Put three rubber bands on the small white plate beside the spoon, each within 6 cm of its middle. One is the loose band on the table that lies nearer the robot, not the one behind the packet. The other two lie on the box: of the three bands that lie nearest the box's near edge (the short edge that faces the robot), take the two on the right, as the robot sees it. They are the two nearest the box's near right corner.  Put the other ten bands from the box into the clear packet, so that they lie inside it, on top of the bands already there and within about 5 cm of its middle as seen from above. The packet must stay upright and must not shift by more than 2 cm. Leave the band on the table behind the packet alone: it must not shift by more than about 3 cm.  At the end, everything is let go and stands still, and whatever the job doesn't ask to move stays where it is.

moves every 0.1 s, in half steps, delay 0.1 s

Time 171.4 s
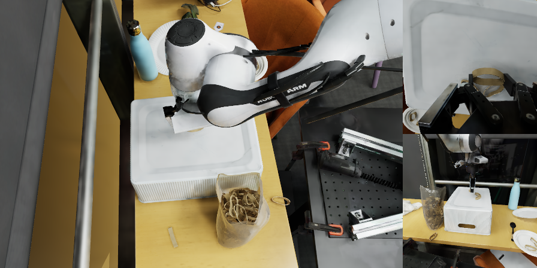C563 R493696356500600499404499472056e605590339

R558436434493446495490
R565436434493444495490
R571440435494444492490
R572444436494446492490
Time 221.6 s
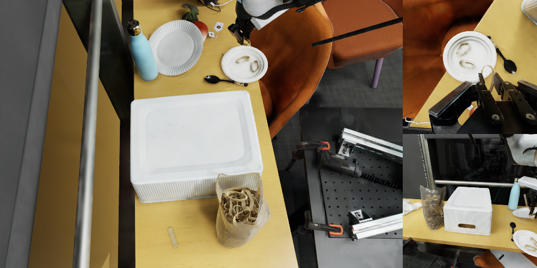C563 R533706442499600499426499433023e616594369

hold
R505500503
R507500505
R507500505
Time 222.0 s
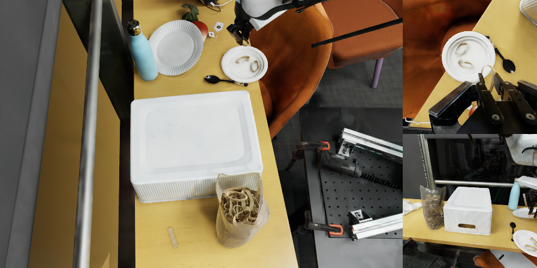C563 R532705441499600499425499434023e616594368

R504500502
hold
hold
hold
hold
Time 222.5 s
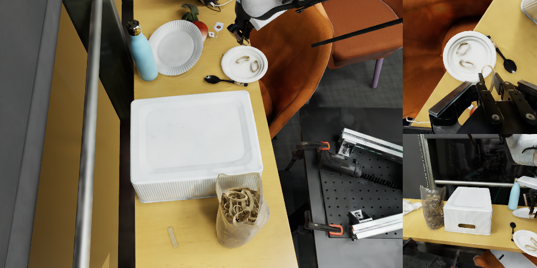C563 R532705441500600500425500434023e616594368

hold
hold
R501522502
R501544502
R501564502
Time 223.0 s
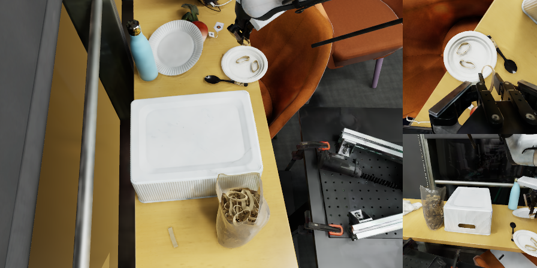C563 R533706441500600500425500433023e615595368

R498578504
R492582506
R491582507
R489580509504500505490
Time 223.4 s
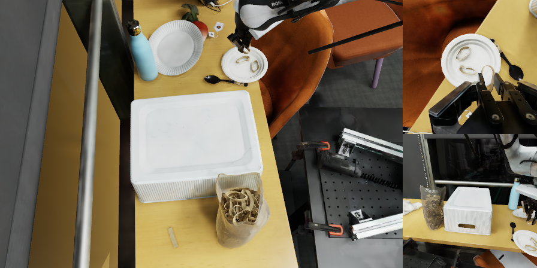C563 R534716441502600499425501433023e613599370

R487576510504500505490
R486574511502500506490
R485568510502500506490
R483554511502500506490
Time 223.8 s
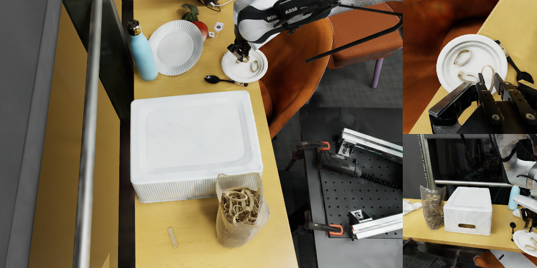C563 R535727441503600499425501433023e611604372

R481546512503500508490
R481538512503500508490
R481532512503500508490
R480528510502500506490
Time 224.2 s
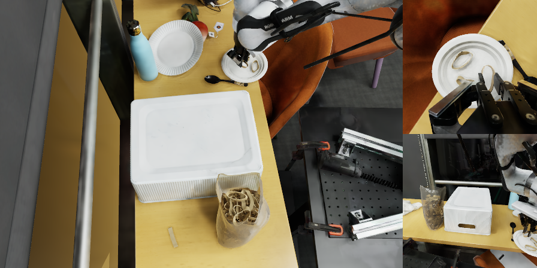C563 R535734441503600499425501433023e609607374

R482526509502500506490
R482524509502500506490
R482526509502500506490
R482526509502500506490
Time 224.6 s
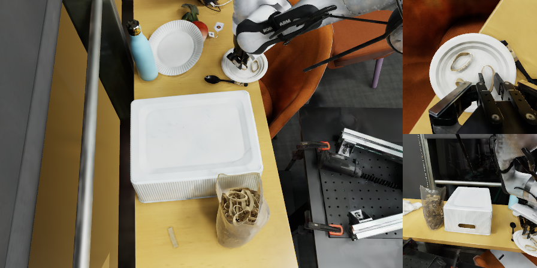C563 R535737441503600499426501433023e608609374

R482522509502500506490
R482516509503500508490
R482510509503500508490
R482506509502500506490
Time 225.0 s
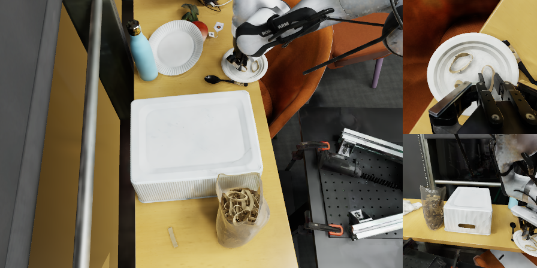C563 R534740441503600499426501433023e608611375

R483504508502500506490
R483504508502500506490
R487506505
R490506503
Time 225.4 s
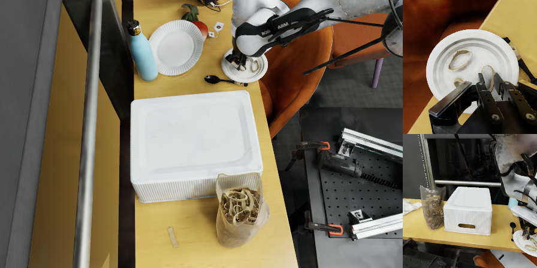C563 R533740442501600500426501433023e608611375

R493504501
hold
hold
hold
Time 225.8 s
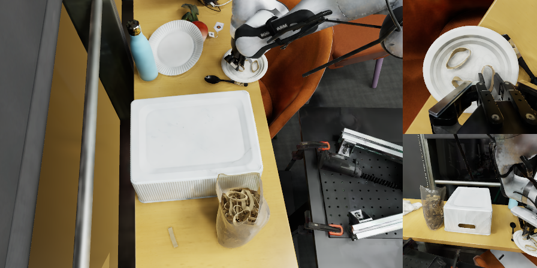C563 R532741442500600501426501433023e607612375

hold
hold
hold
hold
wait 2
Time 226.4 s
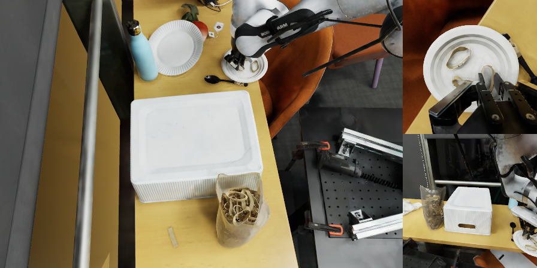C563 R532741442500600500425500433023e607612375

hold
R502498499500500500514
R502498499500500500508
R502498499500498500508
hold
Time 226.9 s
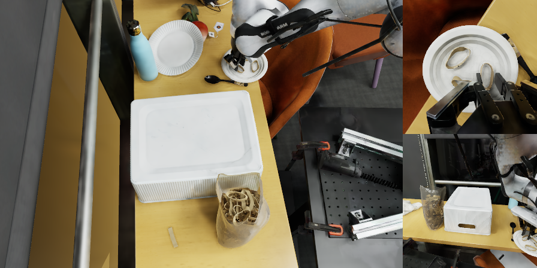C563 R532741442500600500425500434031e608612375

hold
hold
hold
hold
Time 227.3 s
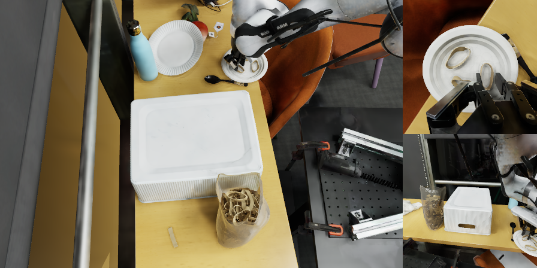C563 R532740442500600500426500433031e608612375

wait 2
R502476499
R502454499
R503416498500502500540
R506386495499502498540
R514364489498502497540
R519354485496502495540
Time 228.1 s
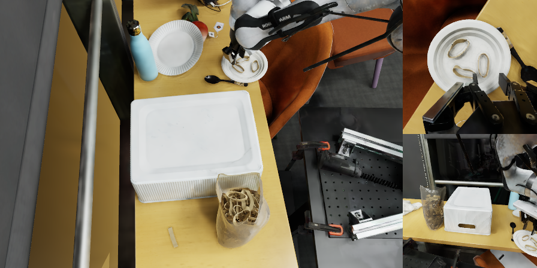C563 R530730444498600502426499433047e609607374

R525368483496502495538
R526386482496502495529
R528430483496502495520
R526468485495502494511
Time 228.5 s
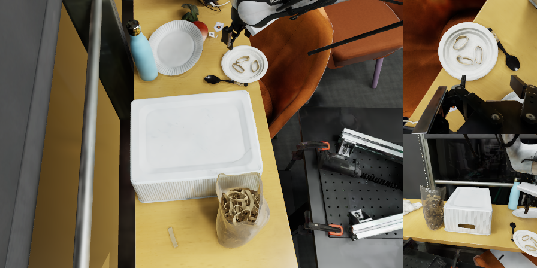C563 R529710444497600502426499433083e613598370

R523494487497500492500
R520506490498500494500
R518506491
R515504493
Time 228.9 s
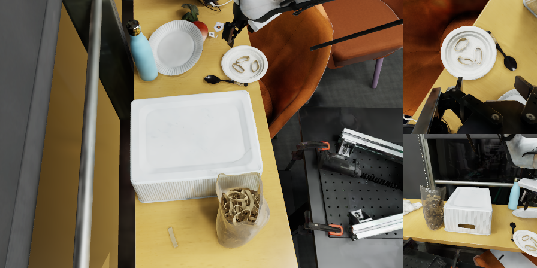C563 R531708443498600501426499433090e615596369

R512500496
R510496497
R507494499
R506494501
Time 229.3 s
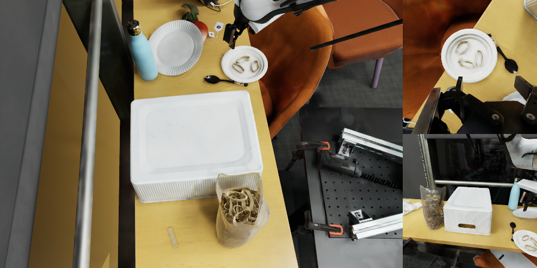C563 R532708442499600500426499433090e615596369

R504496499
hold
hold
hold
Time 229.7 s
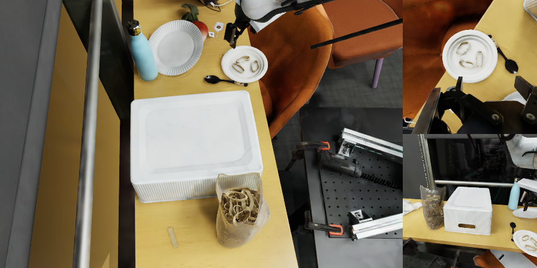C563 R532708442499600500426499433090e615595369

hold
hold
hold
hold
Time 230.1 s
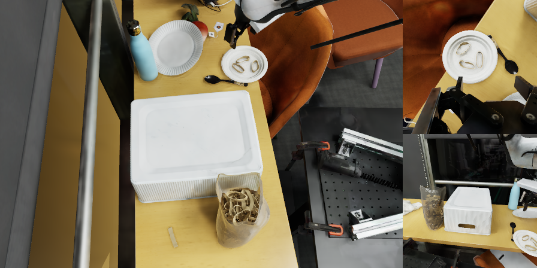C563 R533708442500600500426500433090e615595369

hold
hold
hold
hold
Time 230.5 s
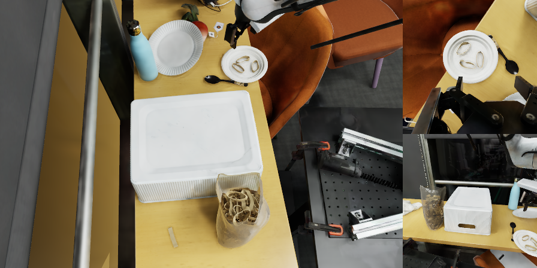C563 R533708442500600500426500433090e615595369

hold
hold
hold
hold
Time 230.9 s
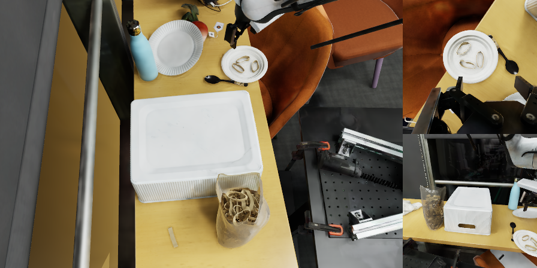C563 R533708442500600500426500433090e615595369

hold
hold
hold
hold
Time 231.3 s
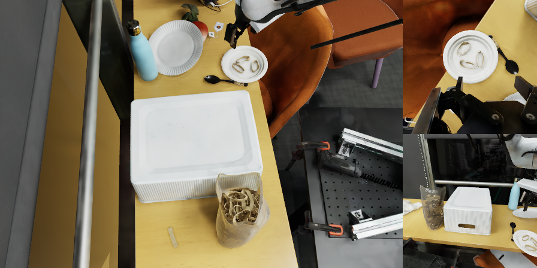C563 R533708442500600500426500433090e615595369

done
